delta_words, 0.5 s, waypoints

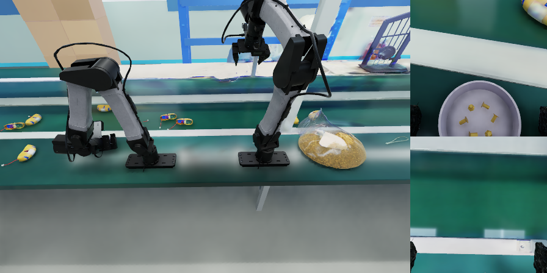R 173 276 801, 1 89 46, 100 -2 2, 94. L -476 571 646, -15 55 82, 98 0 18, 94. Camera 587, -1 65 76, 100 2 0

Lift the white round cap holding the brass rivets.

L down 1 tipaway 0 close 40
